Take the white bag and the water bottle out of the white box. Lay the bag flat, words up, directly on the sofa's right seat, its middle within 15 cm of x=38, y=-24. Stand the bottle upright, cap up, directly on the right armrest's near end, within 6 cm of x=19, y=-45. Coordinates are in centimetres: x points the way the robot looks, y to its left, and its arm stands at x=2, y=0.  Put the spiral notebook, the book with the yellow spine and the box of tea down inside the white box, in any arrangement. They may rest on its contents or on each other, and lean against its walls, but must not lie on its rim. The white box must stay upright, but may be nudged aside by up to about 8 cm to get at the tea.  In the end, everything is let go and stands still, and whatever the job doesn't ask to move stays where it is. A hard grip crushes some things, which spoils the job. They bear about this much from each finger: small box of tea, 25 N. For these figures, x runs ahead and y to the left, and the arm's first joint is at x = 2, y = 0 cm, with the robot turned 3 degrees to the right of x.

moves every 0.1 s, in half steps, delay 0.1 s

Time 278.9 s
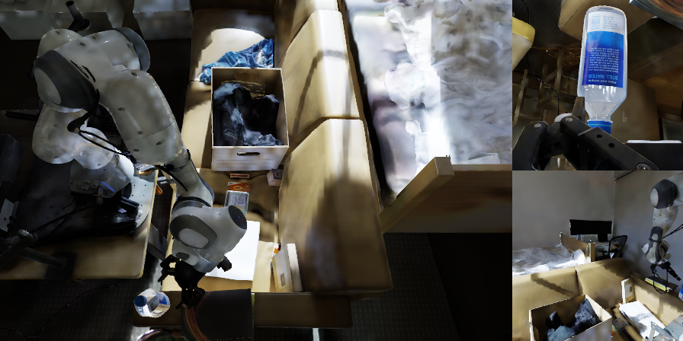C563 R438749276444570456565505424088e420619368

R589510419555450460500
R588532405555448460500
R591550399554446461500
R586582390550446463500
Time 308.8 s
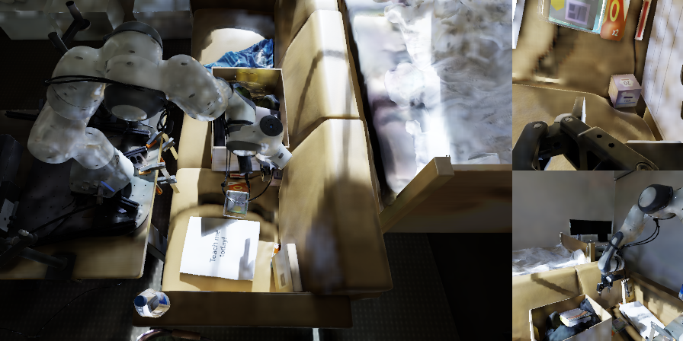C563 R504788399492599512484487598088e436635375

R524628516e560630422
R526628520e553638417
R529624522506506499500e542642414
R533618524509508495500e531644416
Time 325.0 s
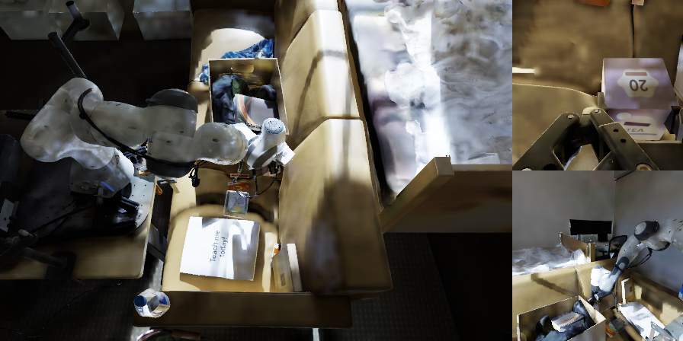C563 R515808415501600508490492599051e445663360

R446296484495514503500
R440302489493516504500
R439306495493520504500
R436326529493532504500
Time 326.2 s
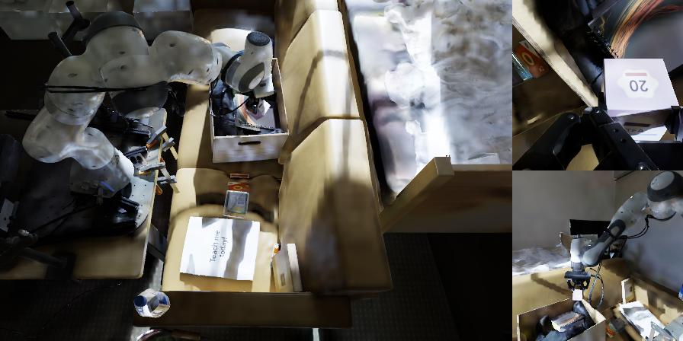C563 R499758458500600505557496582051e431629382

R484496649492580502500
R487500653492580502500
R489506656495580503500
R493526644495574503500
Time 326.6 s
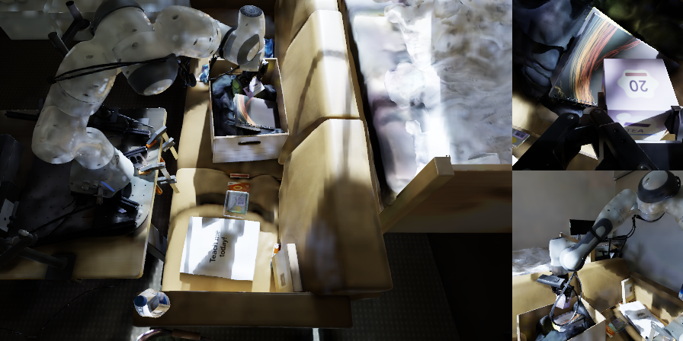C563 R494757483501600502584498555051e432633398

R495548631495570503500
R503582591497552502500
R511608557497538502500
R515622521498524501500
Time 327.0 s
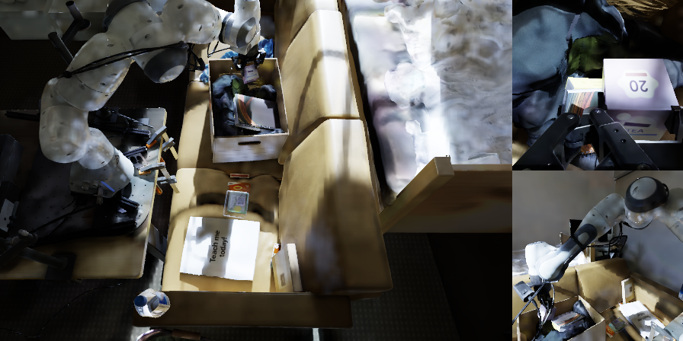C563 R490765501500600500595500531051e434642412

R521622504500514500500
R525598499502510499500
R523574500501506497500
R520552502501506495500
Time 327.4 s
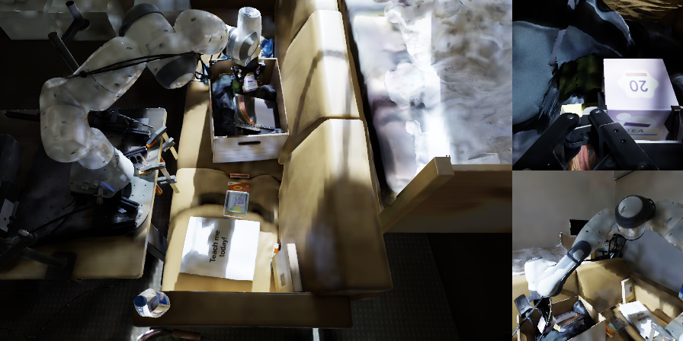C563 R491780501498600499596502527051e437651416

R516540504501504495500
R514536503501504495500
R514538503500504496500
R514540501500504496500
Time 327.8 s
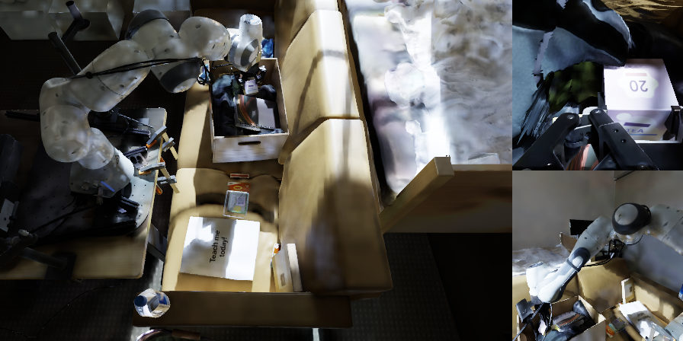C563 R491787501498600500596502527051e439657418

R514540501500504496500
R512530500501504495500
R510522501501504495500
R509516499500504496500
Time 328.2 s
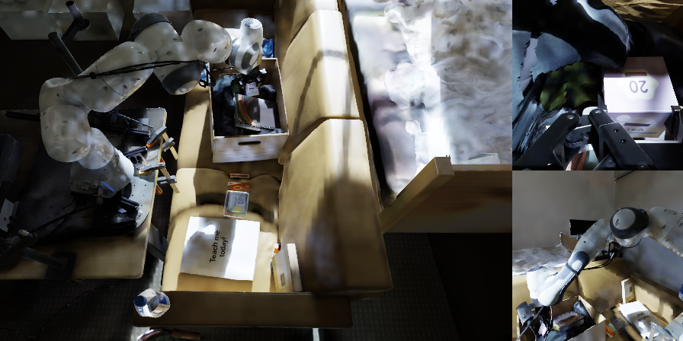C563 R492790501498600499596502527051e439660418

R507512500
R507512500
R506510499
R504510500
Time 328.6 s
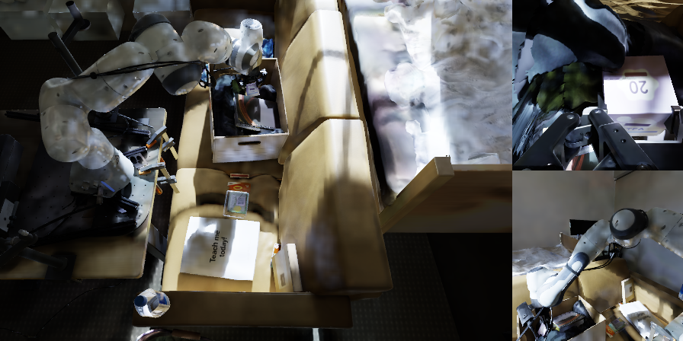C563 R492791501499600499597501526051e439660419

R503508501
R503506501
R503504501
hold
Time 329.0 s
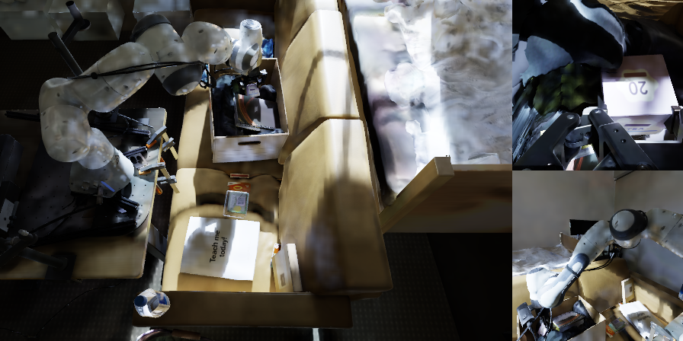C563 R493791501500600499597501525051e439661419

hold
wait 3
R499498498502500499518
R499494498502500499518
R497492499500500500516
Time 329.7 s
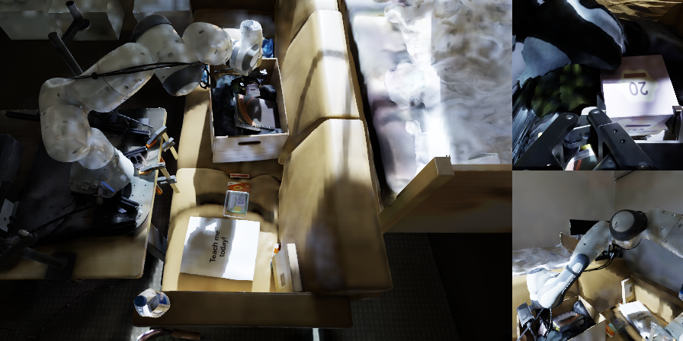C563 R493792502500600500597500525061e439661419

R495490496498500501507
R497484495
R498482497
R498466497
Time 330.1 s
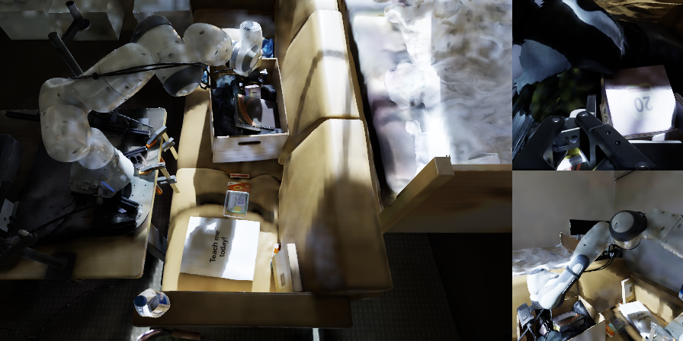C563 R493793502500600500597500525068e439661419

R498450497
R496420493
R492396491
R478370476
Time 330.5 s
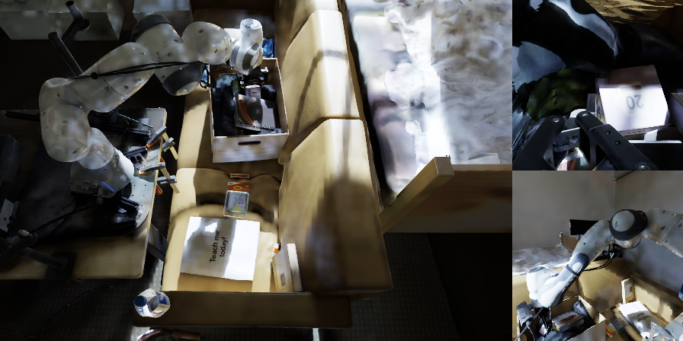C563 R495788503502600501597498525068e439658418

R466354460496500505500
R452334440495500508500
R444322426494500506500
R438326420492498507500
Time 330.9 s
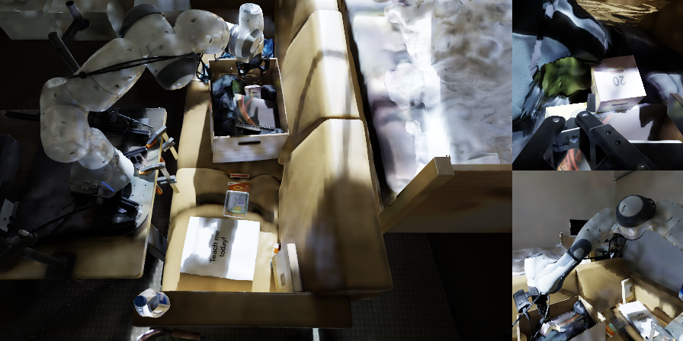C563 R495769502502600503597497523068e436646413

R436334417492496507500
R439368425491496505500
R444398433491494505500
R452438447491494505500
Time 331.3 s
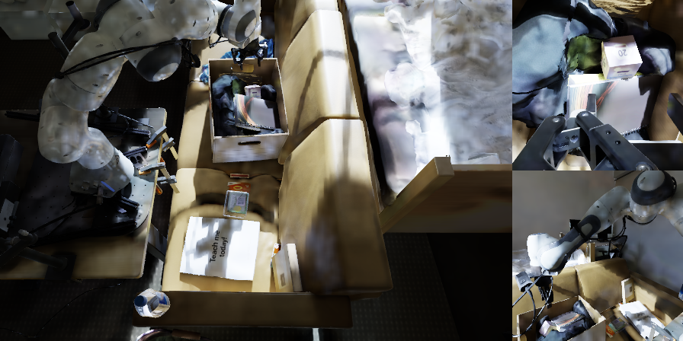C563 R492748496503600503597497522068e430632406

R456466458494494506500
R462480467495494508500
R467486473495494508500
R472484477497494507500
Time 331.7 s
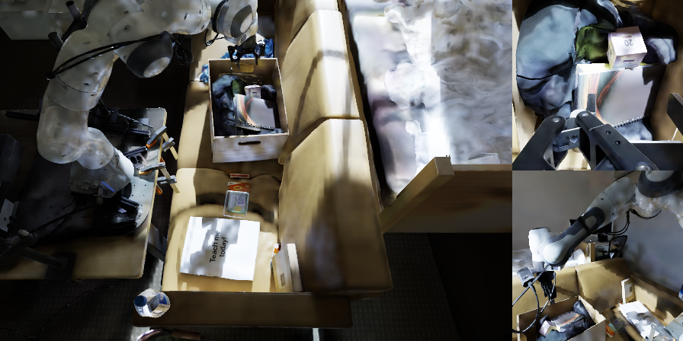C563 R490746493502600501597497523068e427628404

R473482479497496507500
R479482480496496505500
R485484483
R492490491
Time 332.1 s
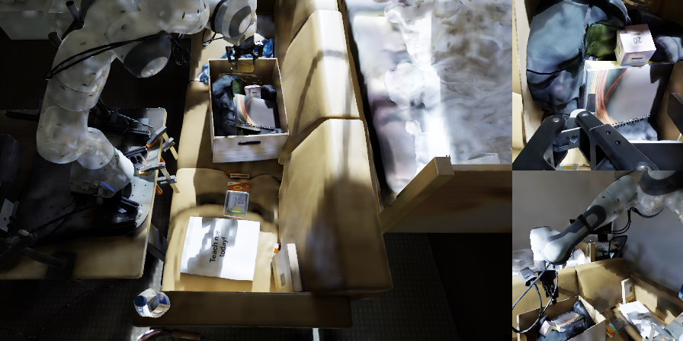C563 R487744491500600500597500525068e426627403

R495496496
hold
R501504502
R502504503
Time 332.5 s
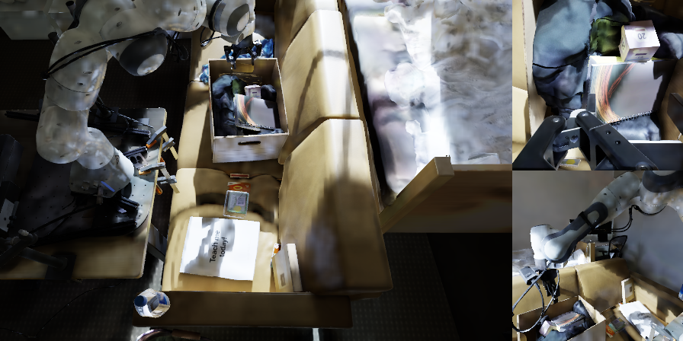C563 R486743490500600499597501525068e425625402

R505502504
R505502504
R503502505
R503502505
R503502505
R503502505
R503502505
R503502505
R503502505
R503502505
R502502503
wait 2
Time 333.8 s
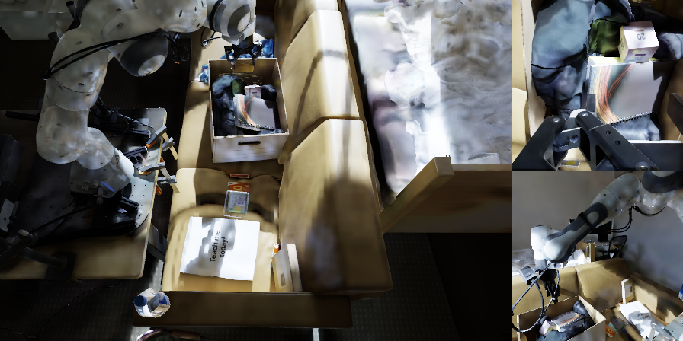C563 R486744490499600500597501525068e425626402

hold
hold
hold
hold
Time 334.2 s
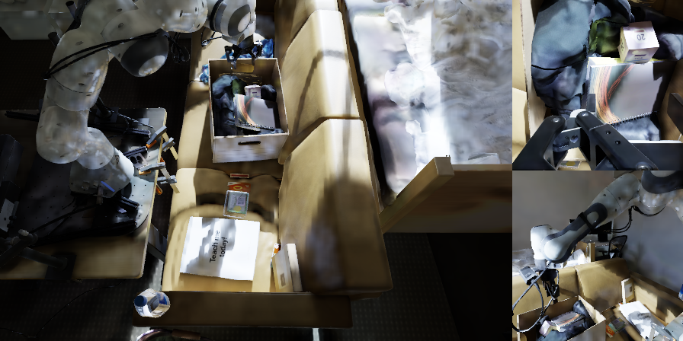C563 R486744491499600500597501525068e425626402

hold
hold
hold
hold
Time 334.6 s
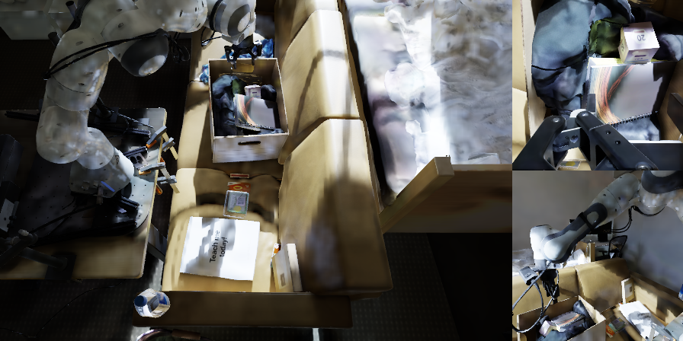C563 R486744491499600500597501525068e425626402

hold
hold
hold
hold
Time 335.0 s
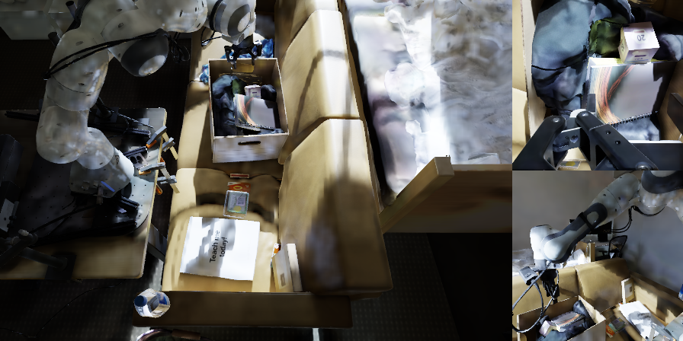C563 R486744491499600500597501525068e425626402

done
